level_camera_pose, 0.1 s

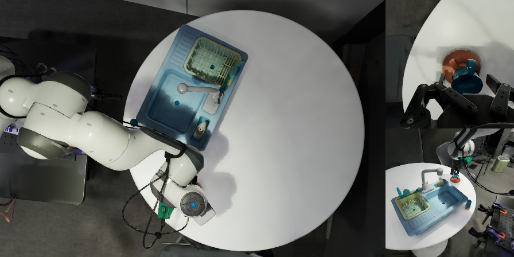R -7 1464 -126, -2 100 0, 13 0 99, 84. Camera 1516, 0 100 7, 100 0 0
R498866218498600500513500599084

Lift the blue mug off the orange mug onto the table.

R499868218500600500511500599084
